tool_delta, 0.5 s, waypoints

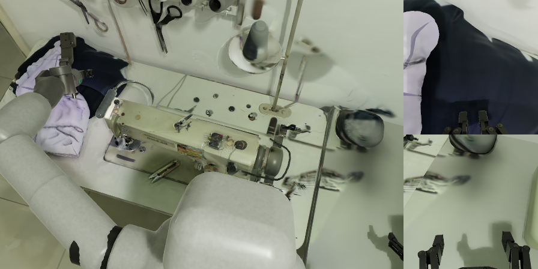R 529 952 153, -5 56 83, 100 -2 7, 72. L -410 1042 717, -9 76 64, 99 0 14, 14. Camera 1131, 0 91 42, 100 0 0

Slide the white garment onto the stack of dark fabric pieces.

R500500500500500500501 L494500506500500500499
